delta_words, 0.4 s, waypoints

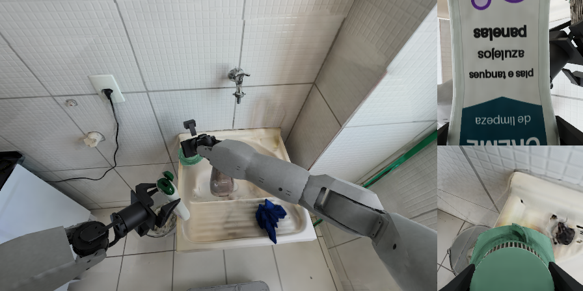R -119 686 505, -42 72 55, 86 13 49, 55. L -143 552 229, 63 37 69, -74 -1 68, 72. Base. Head -5 55. Camera 784, 1 81 59, 100 -1 0

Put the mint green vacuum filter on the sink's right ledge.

R right 3 up 40 away 4 tipaway 0 close 7 L right 0 tipaway 0 close 40 B500500500
